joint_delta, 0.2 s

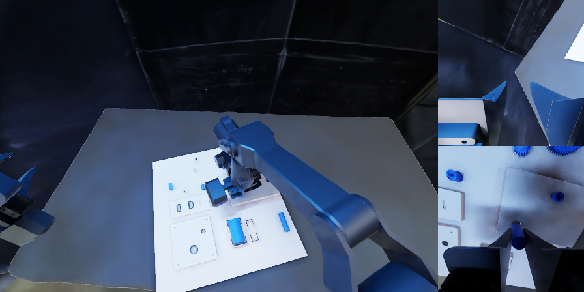R joints 28 126 102 -66 0 1, 371 -48 54, 1 0 -100, 47 -88 0, 12. L joints 23 51 53 -26 13 69, 301 335 304, 91 14 -39, -27 -50 -82, 33. Camera 173 -18 561, 57 7 -82, 6 -100 -4

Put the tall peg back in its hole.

R502503498505502503488 L500500500500500500502
